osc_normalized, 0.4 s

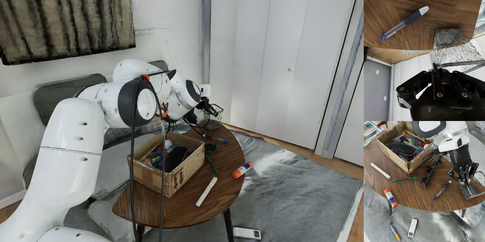R 860 105 102, 64 -27 -72, 49 86 12, 5. Camera -49 -351 583, 72 53 -45, 57 -82 -5

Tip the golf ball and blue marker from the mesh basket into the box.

[0.000, 0.002, 0.002, 0.000, 0.000, 0.000, 0.99]
